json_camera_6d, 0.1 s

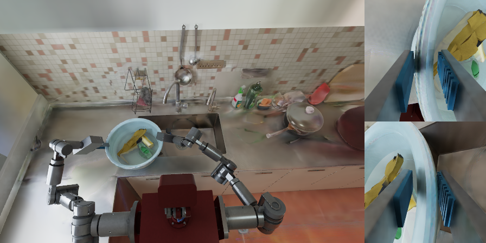R -135 86 1216, -55 -10 83, 81 18 56, 24. L -470 150 1164, 41 14 90, 83 -47 -30, 23. Camera 1413, 1 -56 -83
{"right": {"position": [-0.135, 0.086, 1.216], "rotation": [0.202, -0.979, 0.021, 0.812, 0.179, 0.556], "gripper": 0.024}, "left": {"position": [-0.470, 0.150, 1.164], "rotation": [-0.382, -0.869, 0.313, 0.828, -0.473, -0.302], "gripper": 0.023}}

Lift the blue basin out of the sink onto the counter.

{"right": {"position": [-0.138, 0.085, 1.215], "rotation": [0.203, -0.979, 0.014, 0.800, 0.174, 0.573], "gripper": 0.020}, "left": {"position": [-0.466, 0.148, 1.164], "rotation": [-0.391, -0.870, 0.300, 0.821, -0.477, -0.314], "gripper": 0.020}}
